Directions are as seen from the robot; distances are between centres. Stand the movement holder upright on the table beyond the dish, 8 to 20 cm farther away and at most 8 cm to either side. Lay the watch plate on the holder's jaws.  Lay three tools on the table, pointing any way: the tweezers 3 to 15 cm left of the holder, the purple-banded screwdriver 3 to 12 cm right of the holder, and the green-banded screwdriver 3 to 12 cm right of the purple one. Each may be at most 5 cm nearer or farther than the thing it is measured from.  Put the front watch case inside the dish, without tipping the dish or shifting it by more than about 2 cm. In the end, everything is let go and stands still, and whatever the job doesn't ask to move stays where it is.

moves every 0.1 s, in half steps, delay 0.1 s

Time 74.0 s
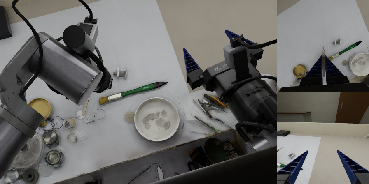C573 R535693342459527587590500543104e590655222 L469711328504595531599499489010e438635250

L475538542499480502500
L487544517499490502500
L492534506
L496526499
L498518499
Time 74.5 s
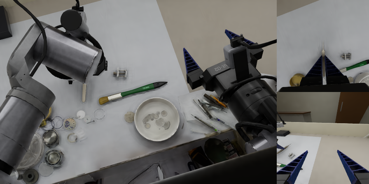C573 R535693342459527587590500543104e590655222 L466719334501595532600499499010e447633255

L498510499500502500515
L498506499500500500515
L500502500500500500510
hold
hold
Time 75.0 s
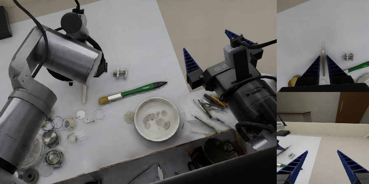C573 R535693342459527587590500543104e591655222 L466720334501595532600499498024e447633255

hold
R503510476486492490460 L500476500
R506520452473484477460 L500452500
R508522433467478471460 L493442475500490500532
R504526424464476468460 L486444450498480499532
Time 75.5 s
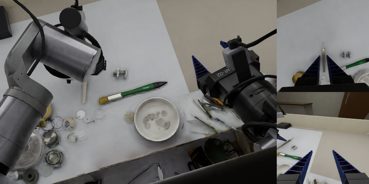C573 R536697333456547577586495552059e598652225 L465713332500595532600500502037e442634252

R507526421460474465460 L479470418498470499519
R504524424460474467473 L475490403499462498500
R506522426462474468489 L474504387497462497500
R506524425462474466500 L472500391499460498500
R508524425462474466500 L472500391498460499500
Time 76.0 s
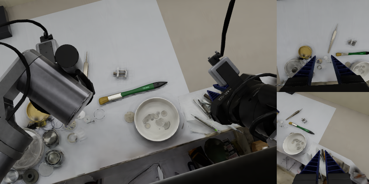C573 R539706312464583542569494572018e608646238 L458710307490596528593499536056e429641237

R506526426462474468500 L472500391498460499500
R506522439469480472500 L474502400499464498500
R506518452476484476500 L475502409497466497500
R502510473487490488500 L480500429498474499500
R500502494 L485498447498482499500e476492470
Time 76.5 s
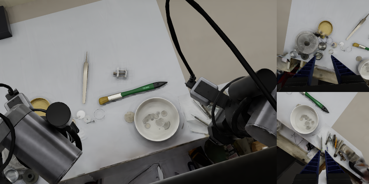C573 R541711298479597515556499583018e605646252 L451710283483596521577499564056e423646221

R500500500 L494498473500490500500e480488490
L498498493
hold
hold
hold
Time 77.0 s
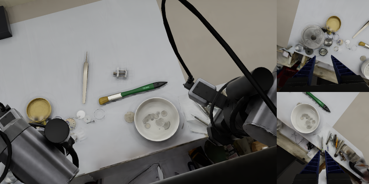C573 R541711298479597515556499583018e605646252 L450710280483596520574499567056e421645218

hold
R500524500
R500546500
R499548496
R501538496
R501524498
R501518498
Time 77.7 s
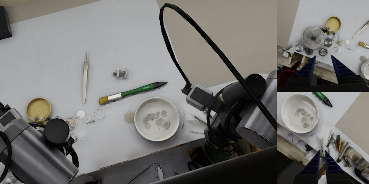C573 R541720298480597514555499583018e604647250 L450710280483596520574499567056e421645218

R498510499
R498504499
R498502499499500502495
R498502499499500502495
R500502500500502500492
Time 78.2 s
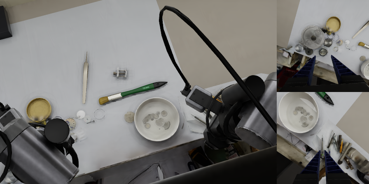C573 R541721298479597514555500583014e603648250 L450710280483596520574499567056e421645218

R502502501500502500493
R502502499500502500495
R502502499500500500495
R502500501500500500495
hold
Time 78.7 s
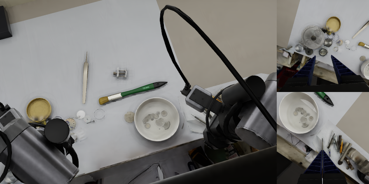C573 R541721298479597515556500583004e604647250 L450710280483596520574499567056e421645218

hold
R502502499500500500505
R502482501
R502462499
R495446503
R494444506
R494466506
R494486505
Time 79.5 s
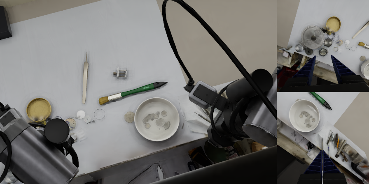C573 R541712298479597514556500583004e605646252 L450710280483596520574499567056e421645218

R498496501
R498496501
R498496501
R496496501
R498498501
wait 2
R487498529500506500500
R477500556500512500500
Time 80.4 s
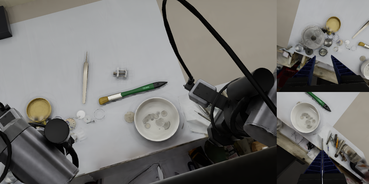C573 R540711300479597514557500582004e602646255 L450710280483596520574499567056e421645218

R465500588500520500500
R460502605500524500500
R454500616500526500500
R456500616501526498500e423480583
R454500616501526498500e421470581
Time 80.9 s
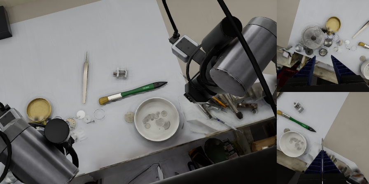C573 R530711326483597519573500569004e586646269 L450710280483596520574499567056e421645218

R456502610500524500500
R466520584500518500500
R479536563501514498500
R493544529499506498500
R500542508
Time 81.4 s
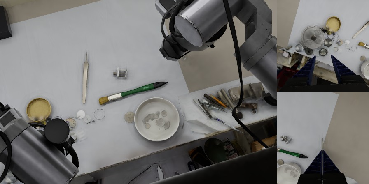C573 R522716345485597521582500558004e571641282 L450710280483596520574499567056e421645218

R504534499
R501522498
R500510500500500500515
R501504498500500500515
R498502499500500500510
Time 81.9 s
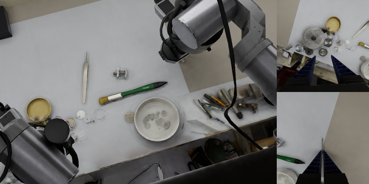C573 R522721345486597521582500557017e568641282 L450710280483596520574499567056e421645218

hold
hold
hold
hold
R500474500
R500446500
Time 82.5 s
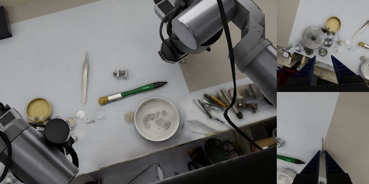C573 R522720345486597520582500557018e571641281 L450710280483596520574499567056e421645218

R519442472502492501500
R535452440503484503500
R553480409503478503500
R557494400503474503500
R562502391501474502500
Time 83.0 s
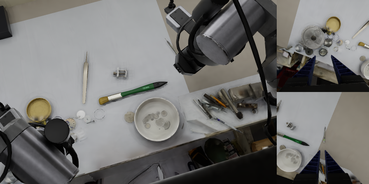C573 R531711329481596521573500569018e587644272 L450710280483596520574499567056e421645218

R562500393503474505500
R556502398503476505500
R554502406503478503500
R541500427501482502500
R532500443500488500500
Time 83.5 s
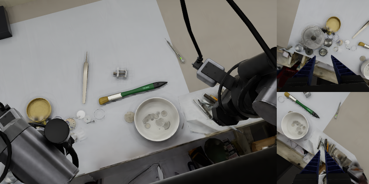C573 R545711305474595518557500582018e608643254 L450710280483596520574499567056e421645218

R517498472502494501500
R505500491
hold
hold
hold
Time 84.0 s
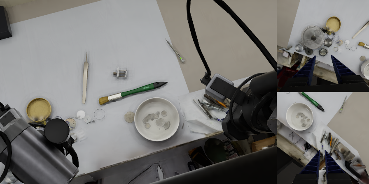C573 R547711302473595518555500583018e612641249 L450710280483596520574499567056e421645218

R500522500500494500500
R500546500500488500500
R502548494498490499500
R501536496
R499524498
R499518498
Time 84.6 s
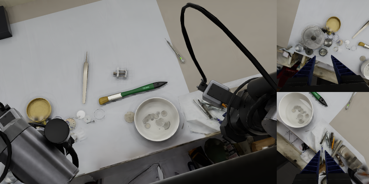C573 R547720302472595516550500587018e611642248 L450710280483596520574499567056e421645218

R499510498
R501506498
R501502498500498500495
R501502498500498500495
R501502498498500499492
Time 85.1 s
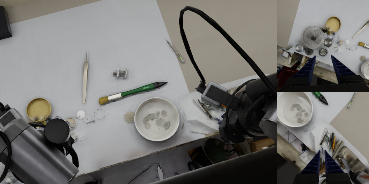C573 R547721302472595517549499587014e611643248 L450710280483596520574499567056e421645218

R501502496498500499493
R502502499500500500495
R501502498500500500495
R502502499498500499495
R502502499499500498495
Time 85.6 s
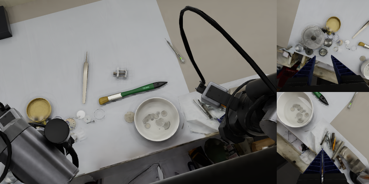C573 R547721302472595516549500587006e611643248 L450710280483596520574499567056e421645218

R502502499501500498505
hold
R501482498
R501462498
R497446503
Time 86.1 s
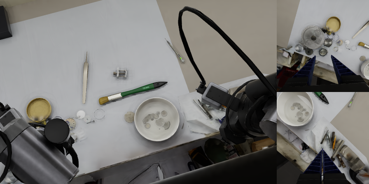C573 R547718301473595515549500587006e611642249 L450710280483596520574499567056e421645218

R496444505
R496464507
R496486507
R497496503
R497496503
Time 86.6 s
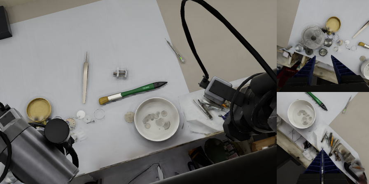C573 R547712301473595516549499587006e612641250 L450710280483596520574499567056e421645218

R497496503
R498496501
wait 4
R478500523500508500500
R455500545500514500500
R427502568499520502500
